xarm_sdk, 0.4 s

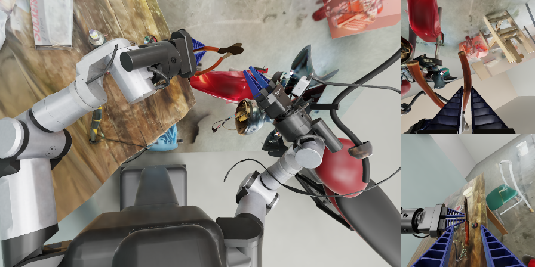R 462 -277 270, 80 60 -9, 44 -68 -59, 46. L 538 -154 204, 44 -68 -59, 89 27 35, 14. Camera 300 -5 810, -3 -23 -97, 0 -97 23
right.set_servo_cartesian([462.3, -276.5, 270.2, -99.1, -53.1, -45.9])
right.set_gripper_position(375)
left.set_servo_cartesian([537.7, -153.8, 203.6, 149.2, 46.6, 83.6])
left.set_gripper_position(117)

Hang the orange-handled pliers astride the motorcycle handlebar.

right.set_servo_cartesian([480.7, -259.1, 269.6, -100.0, -53.1, -45.1])
right.set_gripper_position(371)
left.set_servo_cartesian([538.1, -154.7, 206.2, 148.8, 47.0, 83.2])
left.set_gripper_position(0)
